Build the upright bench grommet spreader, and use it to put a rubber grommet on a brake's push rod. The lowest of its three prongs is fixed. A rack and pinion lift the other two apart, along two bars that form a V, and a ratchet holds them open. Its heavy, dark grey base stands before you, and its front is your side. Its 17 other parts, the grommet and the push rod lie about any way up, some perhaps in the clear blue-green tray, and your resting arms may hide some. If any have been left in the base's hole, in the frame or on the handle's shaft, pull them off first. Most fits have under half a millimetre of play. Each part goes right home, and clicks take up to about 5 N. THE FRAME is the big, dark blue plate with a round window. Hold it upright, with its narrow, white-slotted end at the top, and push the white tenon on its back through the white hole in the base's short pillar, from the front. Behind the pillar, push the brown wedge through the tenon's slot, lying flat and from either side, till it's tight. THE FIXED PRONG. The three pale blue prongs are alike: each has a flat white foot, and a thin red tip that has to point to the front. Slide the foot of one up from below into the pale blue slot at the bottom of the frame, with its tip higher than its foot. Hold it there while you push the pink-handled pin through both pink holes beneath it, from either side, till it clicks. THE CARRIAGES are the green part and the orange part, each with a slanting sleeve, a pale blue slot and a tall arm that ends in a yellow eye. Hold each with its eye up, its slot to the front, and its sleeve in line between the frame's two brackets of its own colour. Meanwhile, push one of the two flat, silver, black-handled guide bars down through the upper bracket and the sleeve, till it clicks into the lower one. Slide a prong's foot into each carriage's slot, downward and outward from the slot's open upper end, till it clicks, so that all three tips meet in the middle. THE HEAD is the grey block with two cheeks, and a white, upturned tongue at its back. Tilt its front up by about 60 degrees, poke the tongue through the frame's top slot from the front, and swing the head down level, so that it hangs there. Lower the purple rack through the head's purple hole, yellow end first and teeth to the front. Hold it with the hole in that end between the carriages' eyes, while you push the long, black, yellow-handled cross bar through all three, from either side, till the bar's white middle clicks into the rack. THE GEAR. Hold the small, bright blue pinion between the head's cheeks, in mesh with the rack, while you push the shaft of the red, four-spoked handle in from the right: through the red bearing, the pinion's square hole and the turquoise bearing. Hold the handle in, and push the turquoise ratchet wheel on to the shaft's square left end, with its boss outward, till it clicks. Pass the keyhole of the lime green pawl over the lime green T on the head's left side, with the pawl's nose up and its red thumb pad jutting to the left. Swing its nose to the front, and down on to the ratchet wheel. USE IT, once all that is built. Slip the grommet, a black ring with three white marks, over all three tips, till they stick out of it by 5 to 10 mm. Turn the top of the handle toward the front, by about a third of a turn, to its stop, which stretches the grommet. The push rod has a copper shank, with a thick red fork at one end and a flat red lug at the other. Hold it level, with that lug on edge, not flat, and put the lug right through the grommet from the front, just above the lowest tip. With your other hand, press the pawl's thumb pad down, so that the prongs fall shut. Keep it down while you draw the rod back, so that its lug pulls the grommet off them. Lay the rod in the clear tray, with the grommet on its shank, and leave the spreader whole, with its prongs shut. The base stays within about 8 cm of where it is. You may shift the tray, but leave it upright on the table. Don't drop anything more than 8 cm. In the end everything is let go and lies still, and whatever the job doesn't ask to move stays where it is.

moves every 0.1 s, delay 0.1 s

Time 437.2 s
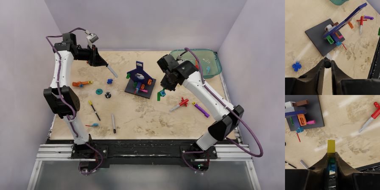C561 R530683363506586550587521455010 L453674397586542530547460422013

R467492514520501491491 L520495507503508496490
R470492515520502492491 L515498505502506496490
R462492515522500493491 L515501503500506497490
R460492519524501493491 L514502502500506497490
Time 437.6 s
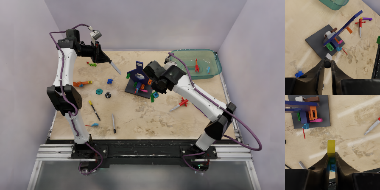C561 R521682361509580559591517463010 L457671400588539528543464417013

R463491521523502494491 L513502503500505497490
R457493524524502494491 L514503502500505497490
R456496526526502494491 L514503502500505497490
R462496526524503495491 L514503502501505497490
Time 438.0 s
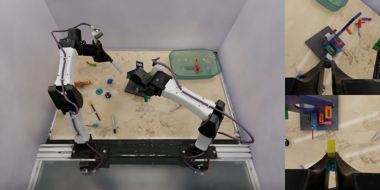C561 R510683362513570570594514469010 L459671401588538527541465416013

R462499526524503495491 L514505504501505497490
R463499528524503495491 L514507504501505497490
R467499529523504495491 L514509503501504497490
R470501527521504495491 L513512502500504498490
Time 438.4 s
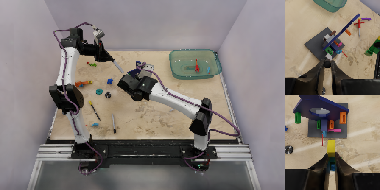C561 R500686366516558580596511473010 L461671402589537526539466414013

R475501525519504495491 L511514501499503498490
R479500524518504495491 L509511499498503498490
R481500523517504496491 L508511499498502498490
R482501521516504496491 L508510497498502498490
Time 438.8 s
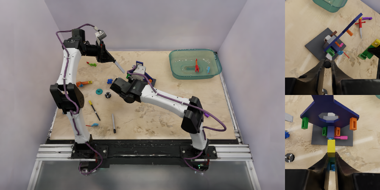C561 R494689371520549585596507473010 L462673403589537525538467413013

R483501520515504496491 L509511497498502498490
R484501518514504496491 L509508496498502498490
R487500516513503497491 L510504496500502498490
R489499514513503498491 L509502495
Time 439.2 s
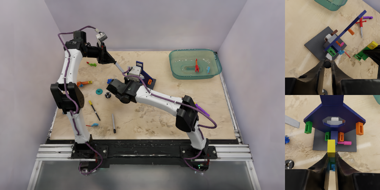C561 R491692375523543587596504473010 L463677403589537525538466414013

R491498513512503498491 L509501494
R492501512511504498491 L508496494
R493506511510504496491 L507493494
R493507511509504496491 L507492493
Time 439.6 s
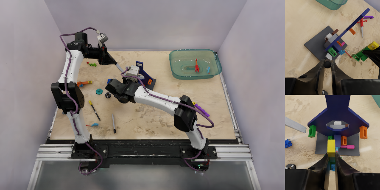C561 R489693377523539589596505473010 L463679404590537524538465414013

R493504512510504497491 L507493493
R493500512510504498491 L507494493
R493498512511504499491 L505496495
R494498513510504499491 L502499498
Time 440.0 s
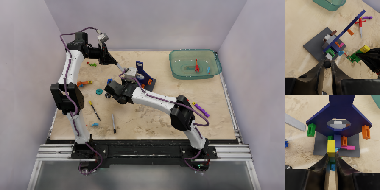C561 R488696378525537589596501473010 L465677402590536524537466413013

R495499513510504499491
R495501514510505499491 L499503501
R496502514510505499491 L499503501
R497502515510505498491 L499503501
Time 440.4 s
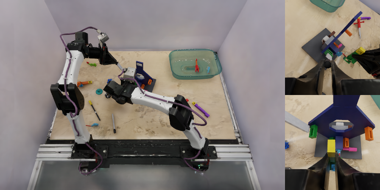C561 R487697380525535590596501473010 L465676402591535523536466413013

R497501515510505499491 L499503501
R498501516510505499491 L499503501
R498502517509505499491 L499503501
R499504519509505498491 L499503501
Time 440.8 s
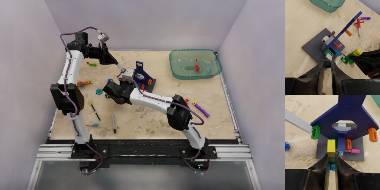C561 R485698381525533591596500473010 L465676402591535523536466413013

R501505521508506498491 L499503501
R502504523508506499491 L499503501
R502502523508506499491 L499503501
R502499522508505500491 L499503501
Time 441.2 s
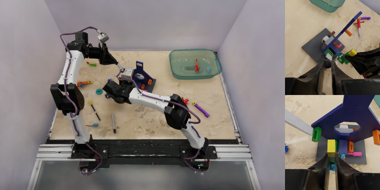C561 R485701384526532591596498473010 L465676402591535523536466413013

R501497520508505501491 L499503501
R501497517508505501491 L499503501
R501499516507505501491 L499503501
R500500515507505501491 L500503501
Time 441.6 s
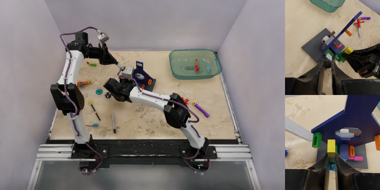C561 R485701387527531591596498472010 L465676402591535523536466413013

R500500515507505501491 L500503501
R501499515507505501491 L500502500
R501499515507504501491
R501499515507504502491
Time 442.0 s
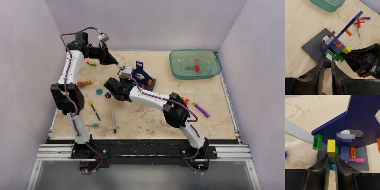C561 R485701389527530591596498472010 L465677402591536523536466413013

R502501516506504502491
R505504516506505501491
R505505514505504501491
R506507514505504501491
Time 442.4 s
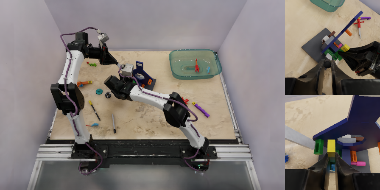C561 R485700392527529592596499472010 L465677402591536523536466413013

R506510513504504500491
R506510512504504500491
R504507510504503501491
R503508508504503501491
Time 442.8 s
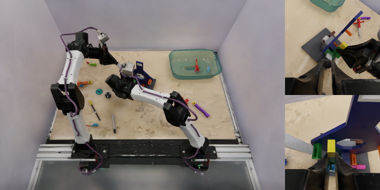C561 R486700394528528592596499471010 L465677402591536523536466413013

R502508506504503500491
R501505506504503501491
R501505506504503501491
R502505506503503501491
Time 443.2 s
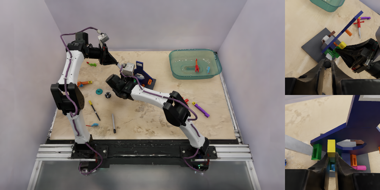C561 R486701394528528592596500471010 L465677402591536523536466413013

R503505505503503500491
R503503504502503499491
R503500502
R501497500
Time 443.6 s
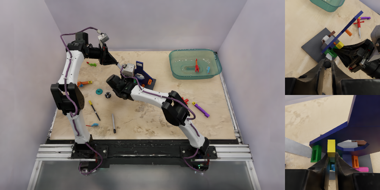C561 R487703395530526592595500469010 L465677402591536523536466413013

R500495500
R499495499
R499496500
R498496500
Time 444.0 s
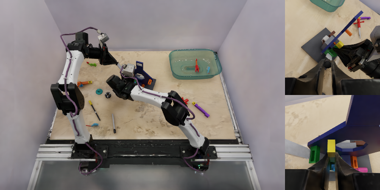C561 R487704395531525592595499468010 L465677402591536523536466413013

R498496500
R498496500
R499498499
hold
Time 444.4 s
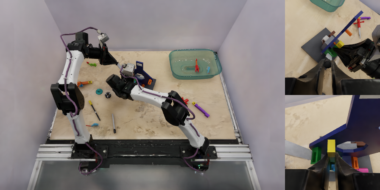C561 R487702396531525592595501468010 L465677402591536523536466413013

R500502498
R501502499
hold
hold
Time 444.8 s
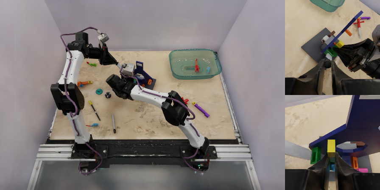C561 R487702396531525592595500468010 L465677402591536523536465413013

hold
R500502499 L500501500
R500502499 L501502500
R501503498 L501503500
R501504498500499500491 L501502500
R502504498 L501500501
R501502499 L502499502
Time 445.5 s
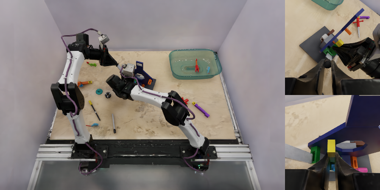C561 R487704395531525592595499468010 L465679401591536522536463414013

R500498500 L502497502504500500490
R500497499 L502497502504501501490
R500497499 L502497502504501501490
R500497499 L502497502504501501490
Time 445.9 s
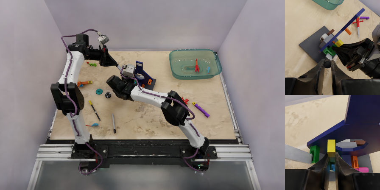C561 R487704395531525592595500468010 L465679401591536522536462415013

R501497499 L503497502504501501490
R501497499 L503498502504501501490
R501497499 L503499502504501501490
R500497499 L504500501504501501490
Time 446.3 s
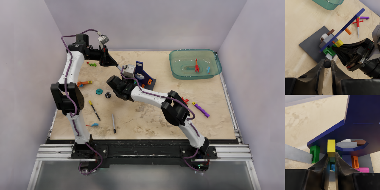C561 R487704396531525592595501468010 L465679401591536522536462415013

R500497499 L504501501504501501490
R500497499 L505502501504501501490
R501497500 L505502501503501501490
R501498500 L505502502503501501490
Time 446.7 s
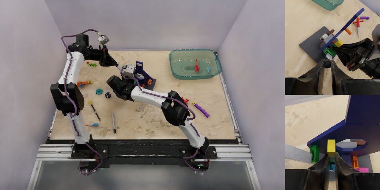C561 R487704395530525592595500469010 L465679401591536523536462415013

R500498500 L505502502503501501490
L505502502503501501490
L505502502
L505502501
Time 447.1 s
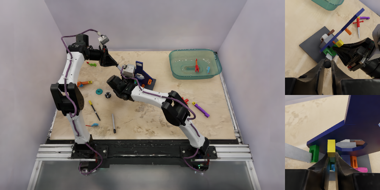C561 R488704395530525592595499469010 L465679401591535523536463414013

L504502501
L504502501
L503503501
L501504501
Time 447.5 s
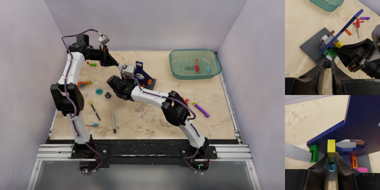C561 R488704395530525592595499469010 L466679401591535523535465413013

L500504501
L499505501
L499505501
L498503500
L498502500
L498501500
L498500501
L498499501500500500490
L498497501
L497497501
L497496501
L497496501
L496496501500499499490
L496497502
L495497502
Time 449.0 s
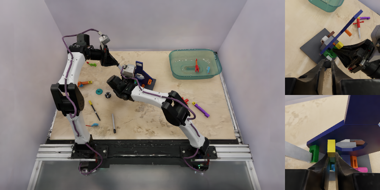C561 R488704395530525592595500469010 L467679401591534523535466413013

L495497502501499498490
L495497502
L494497502501498497490
L494497502501498497490
L494498502501498497490
L494498503500498497490
L495497502
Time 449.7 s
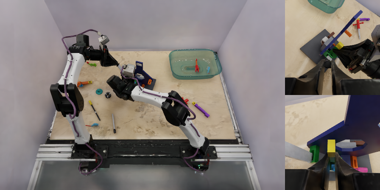C561 R487704395530525592595500469010 L466679401592532523535465413013

L496497502
L497496501501499499490
L498496499
L498496499
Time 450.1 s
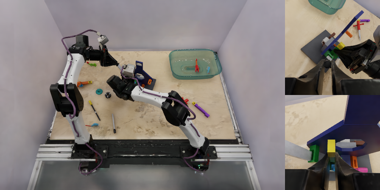C561 R487704395530525592595500469010 L466679402592531524535465413013

L498496499
L498496499
L498496499
L498496499
L499496499
L499496499
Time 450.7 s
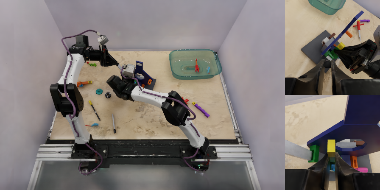C561 R487704395530525592595500469010 L466679402592531524535465413013

L500497498
L502497498
L502497498
L502499498
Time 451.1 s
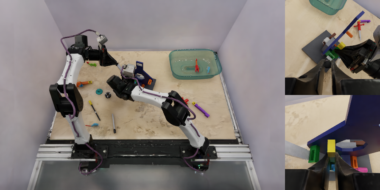C561 R487704395530525592595500469010 L465678402592531525535466413013

L502500499
L502501499
L502501499
hold
L501501499500500499490
L501501499
L502500499
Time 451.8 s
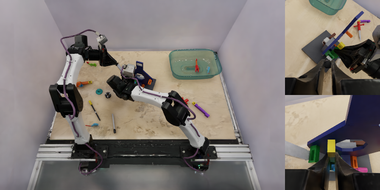C561 R487704395530525592595500469010 L465679402592531525535465413013

L503496501501500498490
L502496501
L502497500
L502497500
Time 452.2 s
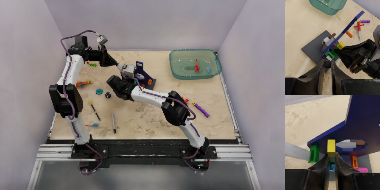C561 R487704395530525592595500469010 L465679402592530526536465413013

L502497500
L502497500
L502497499
L502498499
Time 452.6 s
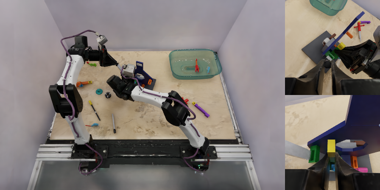C561 R487704395530525592595500469010 L465679402592530526536465413013

L501499498
L501500499
hold
hold
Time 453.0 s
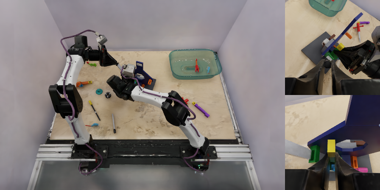C561 R487704395530525592595500469010 L465678402592529526535465413013

hold
L501502500
L501502500
L502503499
L503503499
L504503499
L504501499
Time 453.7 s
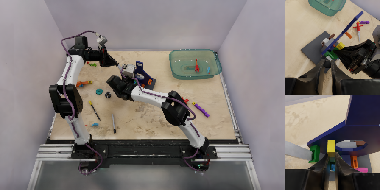C561 R487704395530525592595500469010 L465679401592529525535465413013

L504499499
L503499500
L502499500
hold
